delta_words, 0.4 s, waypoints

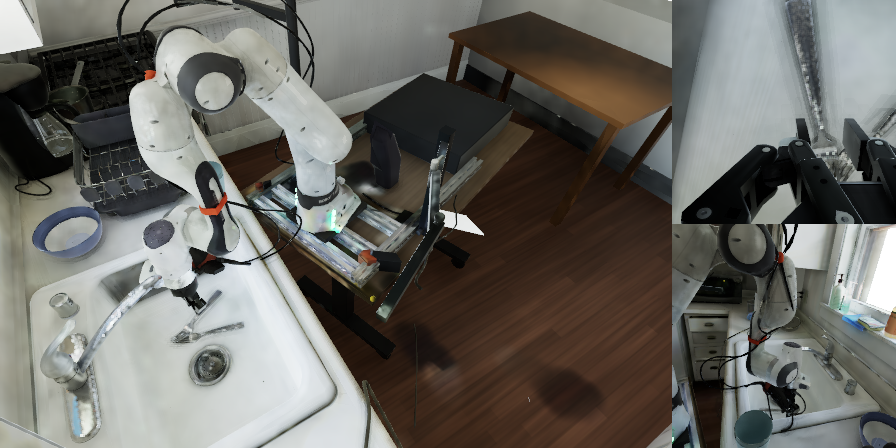R -409 987 578, -5 100 5, 76 7 -64, 32. Camera 864, 0 74 67, 100 0 0

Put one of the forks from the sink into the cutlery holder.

R left 6 down 53 near 7 tipaway 0 close 1
